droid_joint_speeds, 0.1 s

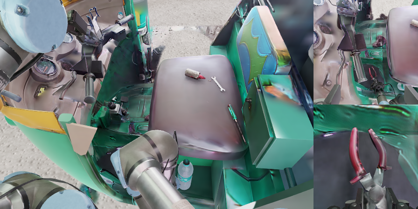R joints 131 13 78 -219 -108 24, 448 220 -355, 66 13 -74, 19 -98 0, 35. L joints 72 -127 110 -101 -80 -16, 372 300 537, 50 1 -87, 0 -100 -1, 87. Camera -122 1 840, 67 10 -74, 9 -99 -5

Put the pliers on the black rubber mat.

[0.00, 0.13, -0.18, 0.05, 0.00, 0.00, 1.00, 0.00, 0.00, 0.00, 0.00, 0.00, 0.00, 0.00]
